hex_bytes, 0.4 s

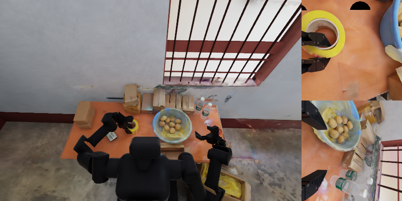R 396 1213 561, -34 58 74, 92 3 40, 108. L -187 1353 610, 37 93 -7, -17 -1 -99, 28. Camera 1388, -1 82 57, 100 1 0

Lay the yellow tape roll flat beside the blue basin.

8008008008008008000007FA7FE81780B7EE807845
